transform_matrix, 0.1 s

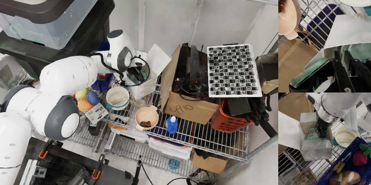R 784 -141 108, 7 -33 -94, 63 74 -22, 16. Camera 158 -366 1038, 51 20 -84, 37 -93 1
matrix: -0.770 0.635 0.066 0.784 0.582 0.741 -0.334 -0.141 -0.261 -0.219 -0.940 0.108; gripper: 0.016

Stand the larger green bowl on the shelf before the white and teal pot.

matrix: -0.774 0.630 0.066 0.784 0.578 0.745 -0.332 -0.140 -0.258 -0.218 -0.941 0.110
